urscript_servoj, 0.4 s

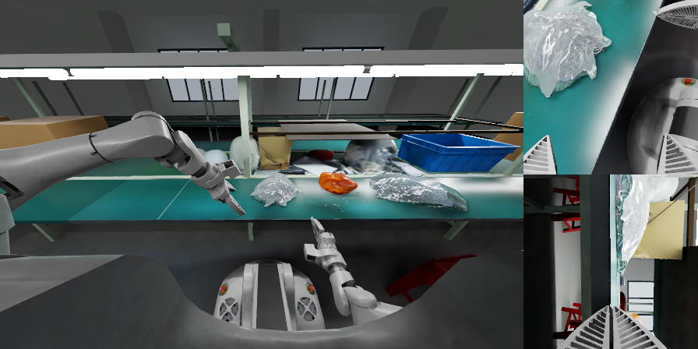R joints -82 -51 -64 -102 -24 -46 -46, 287 -239 1, 100 1 -7, 7 0 100, 0. L joints 22 72 57 -137 -60 70 -16, 250 130 168, 40 -34 -85, -88 -41 -25, 119. Base. Camera -245 25 580, 87 0 -49, 0 -100 -1
servoj([-1.4325, -0.8902, -1.1178, -1.7852, -0.4181, -0.7998, -0.7953]) # right
rq_move(255) # right
servoj([0.3790, 1.2513, 0.9985, -2.3870, -1.0549, 1.2288, -0.2737]) # left
rq_move(2) # left
set_base([0.000, 0.000, 0.0000])

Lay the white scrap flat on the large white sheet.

servoj([-1.4369, -0.9872, -1.1024, -1.9950, -0.4181, -0.9040, -0.6707]) # right
set_base([0.000, 0.000, 0.0009])
